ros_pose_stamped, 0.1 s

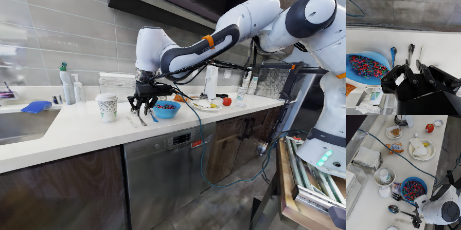R 694 405 50, 28 -9 -96, 31 95 0, 34. Camera 249 741 259, 57 -74 -36, -77 -63 8
pose: {position: {x: 0.6938, y: 0.4051, z: 0.0505}, orientation: {x: 0.154, y: 0.977, z: -0.022, w: 0.147}}
gripper: {position: 0.0336}

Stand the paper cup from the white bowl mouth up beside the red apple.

pose: {position: {x: 0.6889, y: 0.3969, z: 0.1208}, orientation: {x: 0.087, y: 0.984, z: -0.051, w: 0.146}}
gripper: {position: 0.0731}
